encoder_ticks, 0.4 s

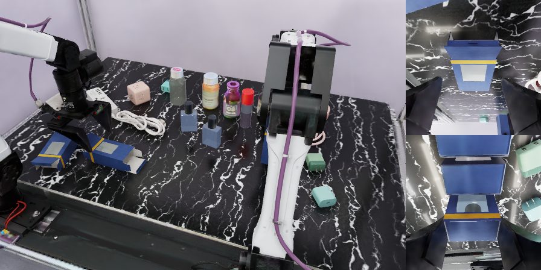R joints 10 117 101 -64 3 12, 395 -232 108, 19 -1 -98, -4 -100 1, 62. L joints -9 87 55 -59 5 -100, 238 220 69, -2 -9 -100, 100 2 -2, 86. Camera -305 -324 651, 72 31 -63, 40 -92 0
2161,3378,3197,1321,2077,2187,62,1942,3035,2669,1382,2103,913,86

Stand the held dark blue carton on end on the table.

2155,3399,3210,1335,2076,2188,56,1946,3083,2599,1505,2105,909,86
